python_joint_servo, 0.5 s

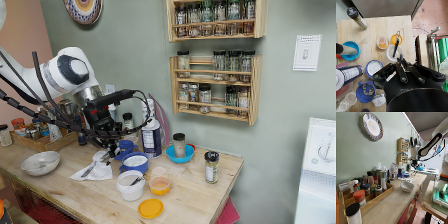R joints 9 -22 -13 -160 -38 131 -61, 349 -94 160, -3 -38 -92, -100 7 0, 11. Camera -81 -607 528, 77 53 -35, 54 -84 -7
arm.servo_j([0.159, -0.392, -0.221, -2.791, -0.665, 2.287, -1.072])
arm.gripper.move(0.011)

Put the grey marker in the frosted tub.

arm.servo_j([0.075, -0.161, -0.141, -2.773, -1.051, 2.285, -0.716])
arm.gripper.move(0.000)
